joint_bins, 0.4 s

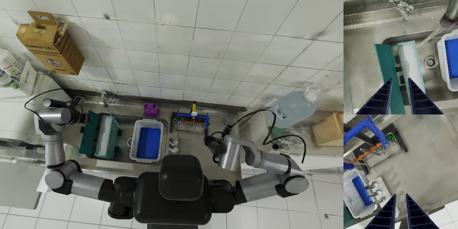R joints -117 -96 54 -137 -122 94 20, 246 -198 423, 36 1 -93, -51 -84 -20, 19. L joints -34 93 7 -78 91 100 103, 392 501 385, 36 -7 -93, -22 -97 -1, 29. Camera 53 12 1326, 37 0 -93, 2 -100 1

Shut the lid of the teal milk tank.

128 128 128 128 128 128 128 45 160 131 142 158 112 131 107 75
